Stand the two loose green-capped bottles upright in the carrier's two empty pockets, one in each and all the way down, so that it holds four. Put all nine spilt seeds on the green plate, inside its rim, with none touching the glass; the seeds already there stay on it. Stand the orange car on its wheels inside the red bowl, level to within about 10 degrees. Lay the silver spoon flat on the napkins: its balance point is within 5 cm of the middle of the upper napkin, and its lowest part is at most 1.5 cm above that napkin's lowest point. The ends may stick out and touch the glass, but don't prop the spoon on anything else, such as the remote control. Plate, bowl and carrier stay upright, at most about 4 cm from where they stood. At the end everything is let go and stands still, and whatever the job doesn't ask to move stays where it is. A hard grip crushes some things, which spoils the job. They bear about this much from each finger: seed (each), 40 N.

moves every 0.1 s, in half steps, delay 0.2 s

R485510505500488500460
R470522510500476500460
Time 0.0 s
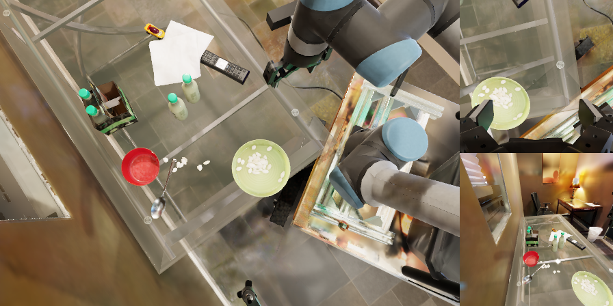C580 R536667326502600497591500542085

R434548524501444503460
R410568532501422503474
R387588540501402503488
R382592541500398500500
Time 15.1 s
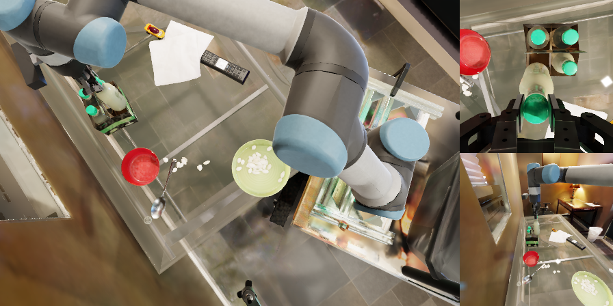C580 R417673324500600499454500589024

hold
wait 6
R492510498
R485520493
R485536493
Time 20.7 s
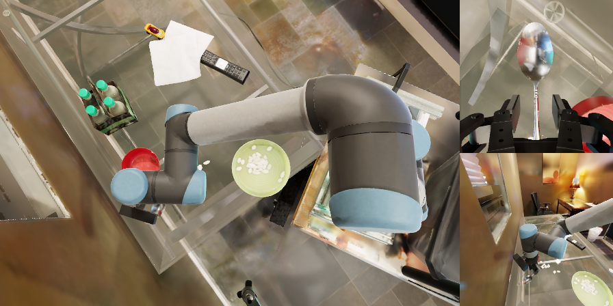C580 R448732261500600500404500528033

hold
R499510497500500500488
R499520495500500500488
R499534495500500500489
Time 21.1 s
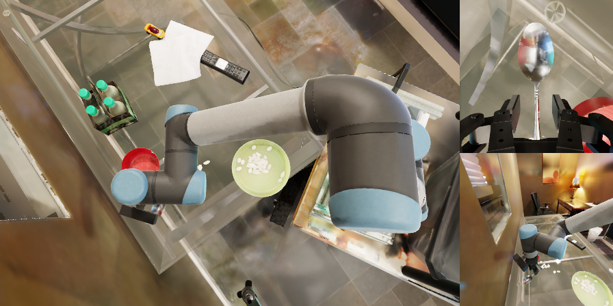C580 R448732261500600500404500528033

R499542497
R500536500
R500526500
R503512499
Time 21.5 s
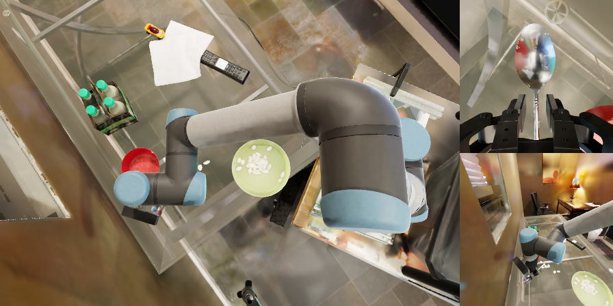C580 R447738260500600500404500528022

R503508499
hold
hold
hold
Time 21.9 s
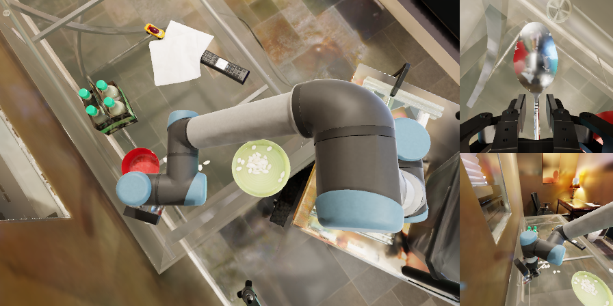C580 R447740260500600500404500528022

hold
R500500500500500500478
R500500500500500500478
R500500500500500500478
R500500500500500500490
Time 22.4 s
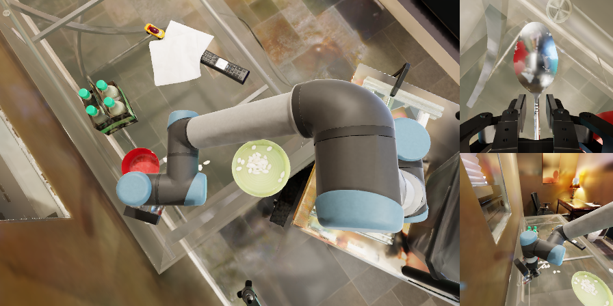C580 R447740260500600500404500528010

R500500500500500500490
R500500500500500500490
R500482500
R500464500
R510434534500498500490
R518416567
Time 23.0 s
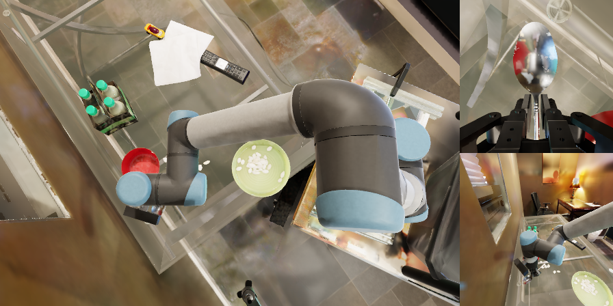C580 R448739260501600500404501528010

R528418613501496503490
R531434631501496503490
R532456648500494500490
R530464651
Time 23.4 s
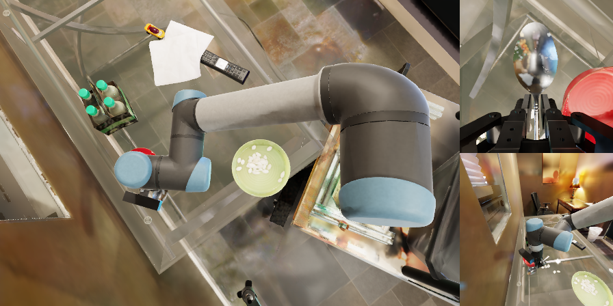C580 R451727273500600500403500526010

R524474654500496500490
R520478657
R510486658501496503490
R507490658500496500490
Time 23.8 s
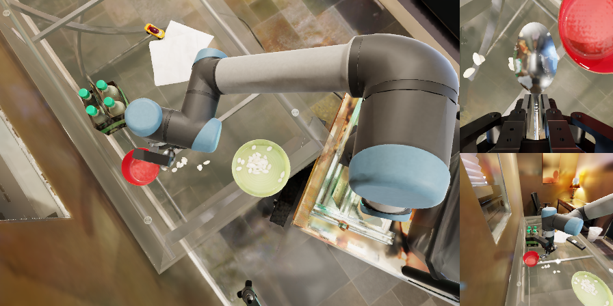C580 R457721303501600500403501523010

R498496658500494500490
R491498658
R481506659501496503490
R475508658501496503490
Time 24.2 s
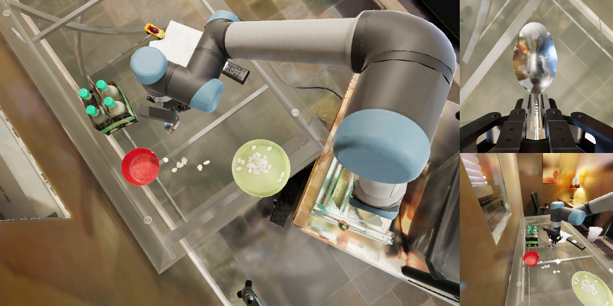C580 R458721327501600500402501520010

R470518655500494500490
R467522653
R467534636
R469540621
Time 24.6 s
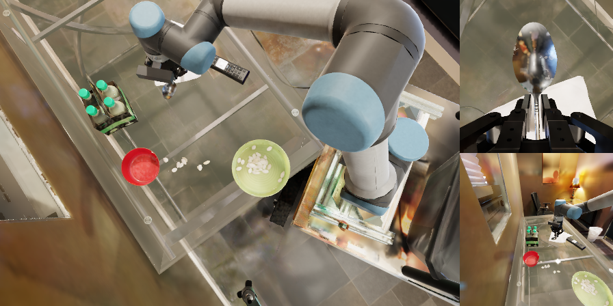C580 R452724358501600500401501517010

R480554576
R488560544
R496552514
R499536509
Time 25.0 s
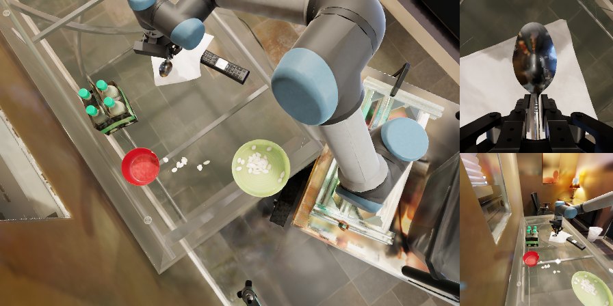C580 R448733373501600500401501517010

R501516505
R501506505
R501500505
R501500505
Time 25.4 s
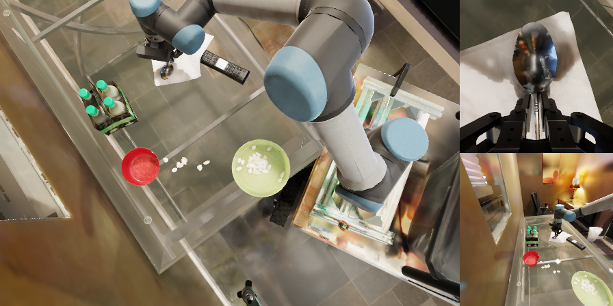C580 R448738374500600500401500517010

R501500505
R501500505
R500500504
hold
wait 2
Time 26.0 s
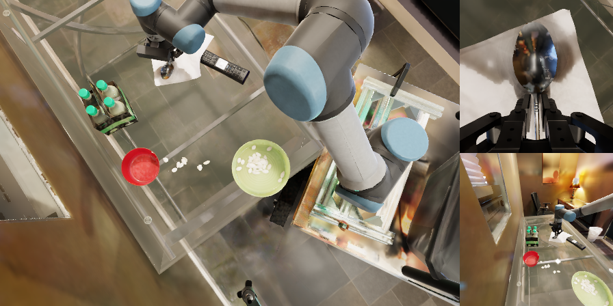C580 R448738374501600500401501517010

hold
R500498500500500500534
R500500500500500500534
R500484500500500500534
R500470500500500500524
R495448509500474500513
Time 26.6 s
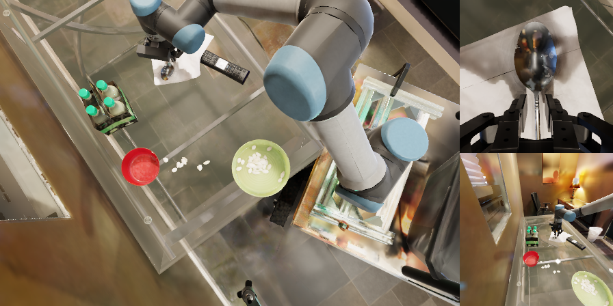C580 R448738374501600500401501517025

R489438519501446503500
R474438543501416503500
R466448561501408503500
R455470578500400500500
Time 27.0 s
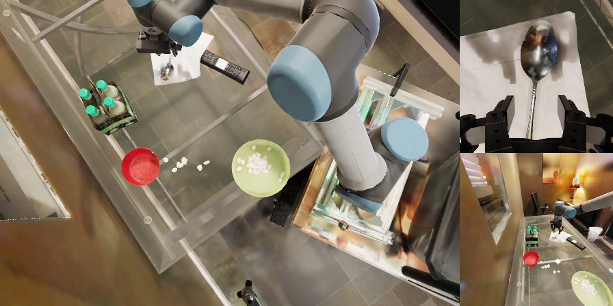C580 R446729377500600500400500490044

R453486582500400500500
R455508575500406500500
R461518568500414500500
R471530552500434500500
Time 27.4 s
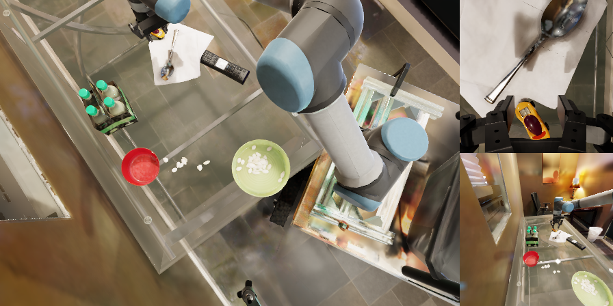C580 R438725391500600500425500434044

R476532544500452500500
R483528527500478500500
R489522519500490500500
R496512507
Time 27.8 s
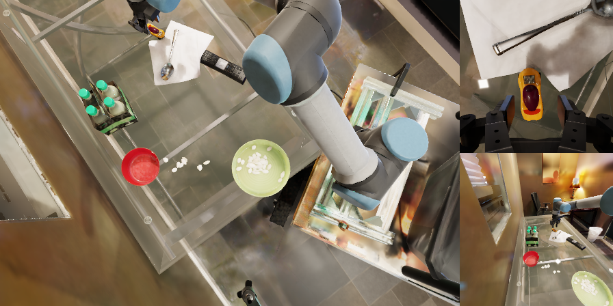C580 R434729399499600500449500414044

R498506503
hold
hold
hold
